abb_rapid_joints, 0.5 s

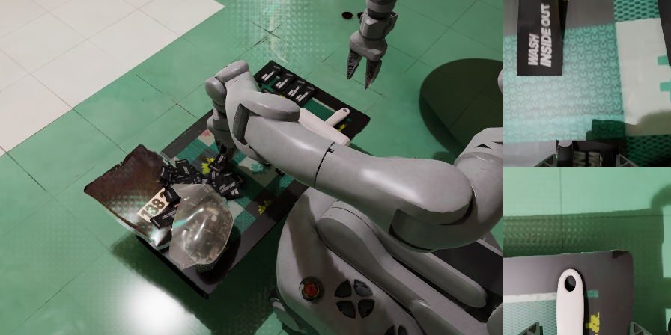R joints 77 -62 -154 -112 -150 32 -49, 434 -358 171, 0 -1 -100, -100 2 0, 54. L joints -35 10 122 -58 -41 32 -43, 602 55 59, 12 -7 -99, -99 7 -12, 34. Camera 21 623 1163, 37 -43 -82, -75 -66 2
T_ROB_R: MoveAbsJ [77.1,-62.4,-154.1,-112.0,-150.2,32.2,-49.2], vmax, fine, tool0;
T_ROB_R: g_MoveTo 53.6;
T_ROB_L: MoveAbsJ [-34.9,10.3,122.1,-57.9,-41.2,32.0,-43.0], vmax, fine, tool0;
T_ROB_L: g_MoveTo 33.5;

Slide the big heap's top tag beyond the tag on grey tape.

T_ROB_R: g_MoveTo 55.0;
T_ROB_L: MoveAbsJ [-31.4,5.2,118.5,-57.0,-43.5,34.7,-37.3], vmax, fine, tool0;
T_ROB_L: g_MoveTo 29.0;
